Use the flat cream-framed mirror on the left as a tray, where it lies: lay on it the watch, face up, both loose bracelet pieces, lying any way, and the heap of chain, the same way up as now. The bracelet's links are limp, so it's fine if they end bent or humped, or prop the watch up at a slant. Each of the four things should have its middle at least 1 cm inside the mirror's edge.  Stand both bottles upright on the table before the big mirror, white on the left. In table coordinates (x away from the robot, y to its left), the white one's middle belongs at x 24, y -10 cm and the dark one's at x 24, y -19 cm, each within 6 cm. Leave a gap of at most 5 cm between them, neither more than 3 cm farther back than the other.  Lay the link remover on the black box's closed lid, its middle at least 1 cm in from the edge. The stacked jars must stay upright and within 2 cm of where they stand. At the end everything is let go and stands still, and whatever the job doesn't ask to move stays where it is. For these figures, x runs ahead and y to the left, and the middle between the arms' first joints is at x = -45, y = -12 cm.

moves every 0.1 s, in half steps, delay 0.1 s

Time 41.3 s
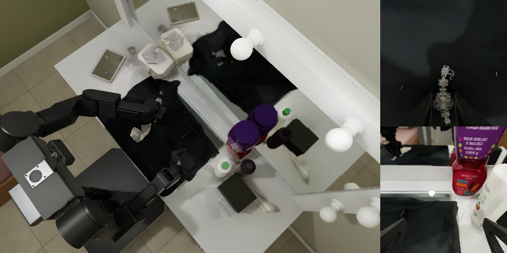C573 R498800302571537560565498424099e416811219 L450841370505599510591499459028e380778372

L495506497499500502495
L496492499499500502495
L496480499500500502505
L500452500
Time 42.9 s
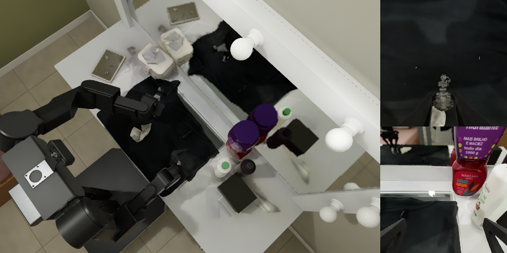C573 R498800302571537560565498424099e416811219 L449827369504599509591500458028e381769378

hold
hold
hold
hold
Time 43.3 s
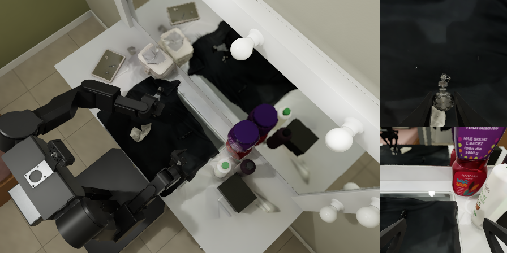C573 R498800302571537560565498424099e416811219 L449827370504599509591500458028e381769378

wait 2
L482490513503500497500
L465480525507502496500
L437472546515504494500
L422466558520506491500
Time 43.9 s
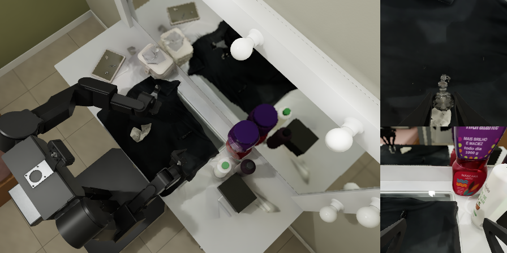C573 R498800302571537560565498424099e416811219 L444824373506599512591500458028e376767382

L406470562520508489500
L395484561520508489500
L386506555517508492500
L381518554517508492500
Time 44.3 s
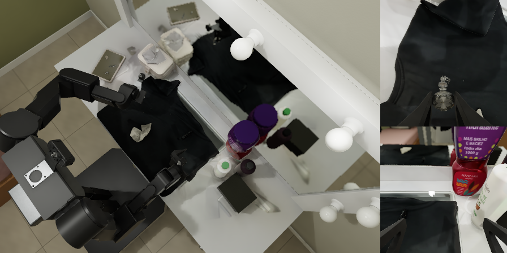C573 R498800302571537560565498424099e416811219 L430817387514595527589500455028e358764390

L383514562518506489500
L379512562516504490500
L380512564516504490500
L380512566518504491500
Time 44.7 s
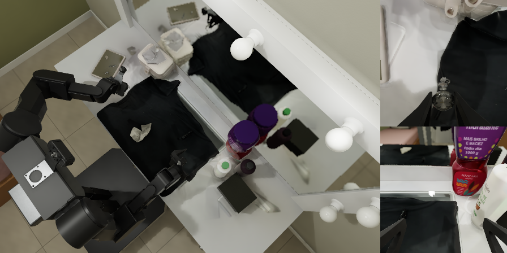C573 R498800302571537560565498424099e416811219 L406818403525588541586499449028e325765389

L378512567518502491500
L379512569518502491500e372466455
L374512572519502493500e384456456
L372516575517500492500
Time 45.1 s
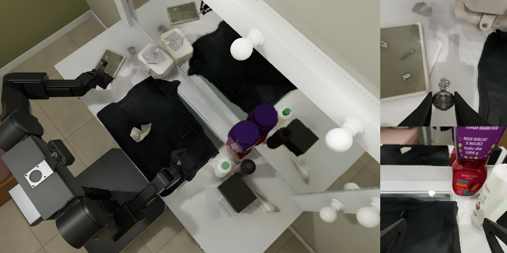C573 R498800302571537560565498424099e416811219 L386817417537578551583498444028e299758383

L373516576517498496500
L380516573518498498500
L413530550511498502500
L432544535505496505500
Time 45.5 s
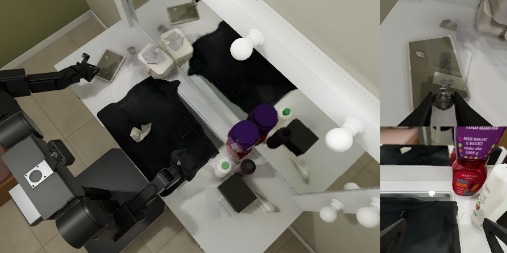C573 R498800302571537560565498424099e416811219 L366818431544567559581498442028e285748378

L470548520
L482558511
L498552509
L508536517
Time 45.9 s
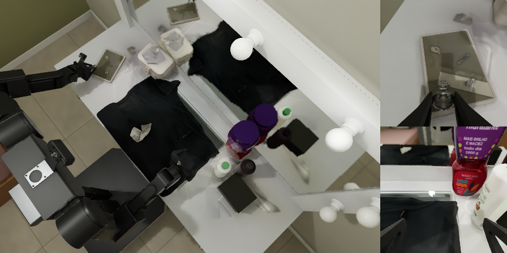C573 R498800302571537560565498424099e416811219 L361825435543567561582500442028e285749377

L510524522
L505528521
L508534517
L509534518
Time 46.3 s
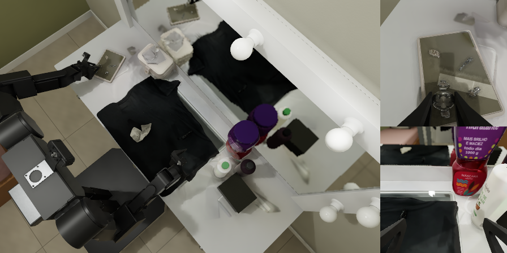C573 R498800302571537560565498424099e416811219 L364829439544566561582500442028e288755377

L508530517
L506526517
L500520508499498502525
L499514502499498502525e502516493
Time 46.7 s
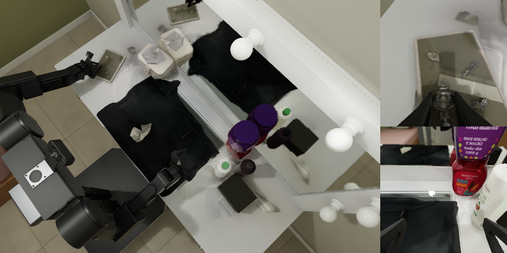C573 R498800302571537560565498424099e416811219 L366832443543566561582499443031e291759378

L497512497499500502517e500512492
L497512495
L492514494
L493512496
